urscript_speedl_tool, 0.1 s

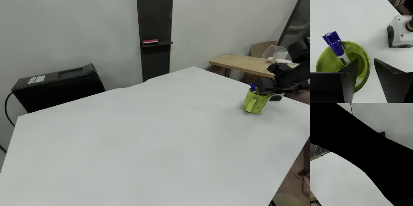R 498 297 500, -3 84 54, 100 0 6, 30. Camera 381, -1 56 83, 100 2 0

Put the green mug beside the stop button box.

speedl(in_tool([-0.002, 0.000, -0.007, 0.00, 0.00, 0.00]), a=5)
rq_move(166)
